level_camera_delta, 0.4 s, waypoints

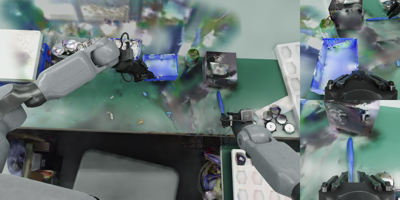R 316 1168 310, -7 86 50, 99 0 14, 24. L 22 1113 451, 63 77 2, 3 0 -100, 2. Camera 1184, 0 95 30, 100 0 0

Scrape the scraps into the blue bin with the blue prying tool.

R497506499500501500489 L501499374500502499498
